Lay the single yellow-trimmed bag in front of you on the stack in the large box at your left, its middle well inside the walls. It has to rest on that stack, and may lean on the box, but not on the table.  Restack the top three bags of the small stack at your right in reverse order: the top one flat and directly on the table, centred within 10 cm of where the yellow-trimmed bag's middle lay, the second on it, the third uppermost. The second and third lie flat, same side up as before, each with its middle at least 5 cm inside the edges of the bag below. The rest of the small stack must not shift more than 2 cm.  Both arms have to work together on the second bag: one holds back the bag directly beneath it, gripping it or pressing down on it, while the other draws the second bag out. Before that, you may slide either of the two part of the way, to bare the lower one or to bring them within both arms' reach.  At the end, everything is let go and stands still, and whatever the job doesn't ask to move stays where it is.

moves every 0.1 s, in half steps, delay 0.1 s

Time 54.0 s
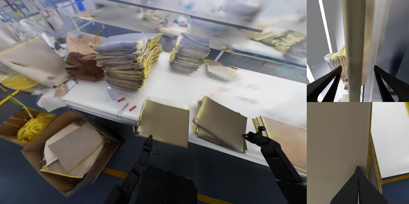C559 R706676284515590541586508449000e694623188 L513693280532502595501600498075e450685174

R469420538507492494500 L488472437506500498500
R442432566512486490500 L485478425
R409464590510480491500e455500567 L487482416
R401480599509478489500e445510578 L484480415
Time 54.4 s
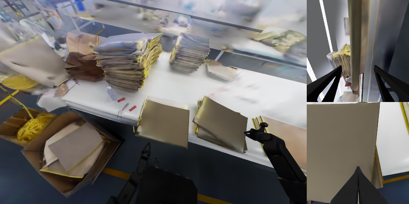C559 R699666290516589543589505455000e691619193 L510692267532501595500600499075e446680162

R404482600511480495500 L486478429
R412498594508482491500 L490482445
R429512580506488492500 L496480472505500496500
R441522569504490493500 L501482489
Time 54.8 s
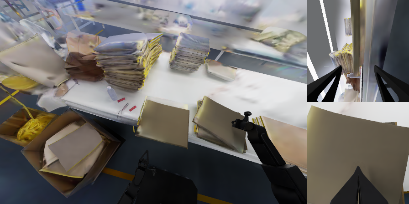C559 R678663310514584552596502471000e679620207 L507692254532502595499600498075e443674151

R473552537501496496500 L501480502
R499574513e485550515 L502480501
R515574496e499550502 L502480501
R512558497499504504500 L502480501
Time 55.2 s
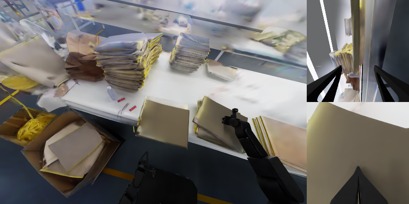C559 R671673318515583554597498476000e671625215 L506692253532501595500600499075e443673149

R504536501 L501486502
R503550497 L501492502
R502546493 L501494502
R500544492494502502500 L501496502
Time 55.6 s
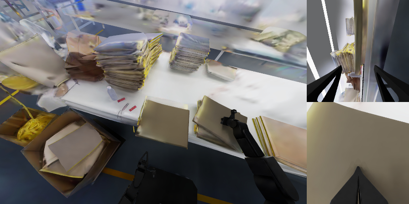C559 R672676319515581557597500475000e671628215 L506690253531500595500600500075e444673149

R495544474494502502500
R491544459492502502500
R491546461490498503500
R499546473490498503500
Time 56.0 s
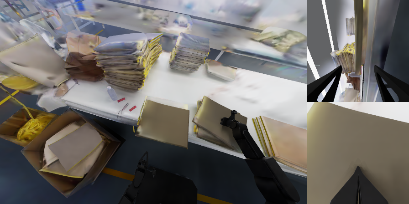C559 R671676317515580558597500474000e673629214 L507690253531500595501600500075e444673149

R499518482490500503500
R503492481490502503500
R504458484494500500500
R508428492
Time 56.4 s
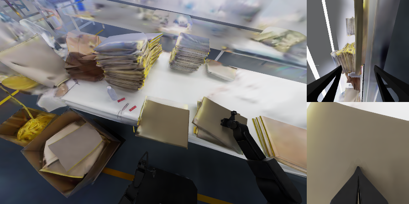C559 R670676315513583554597501475000e674628212 L507690253531500595501600500075e444673149

R501408481
R492390471506502498500
R469388442506498498500e545468454
R452396418506496498500e549474447
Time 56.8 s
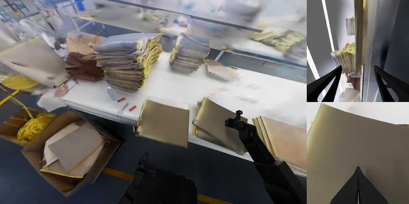C559 R669664308515585550596499472000e678622209 L507690253531500595501600500075e444673149

R436400412509492502500
R438402413508492498500
R453408436509492495500
R466430453507492496500
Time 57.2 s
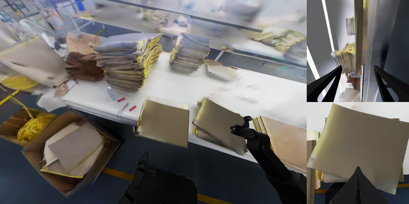C559 R658649292514585551596501473000e685618201 L507690253531500595501600500075e444673149

R489464474
R504478491e505472488
R510482497e504476491
R511478495
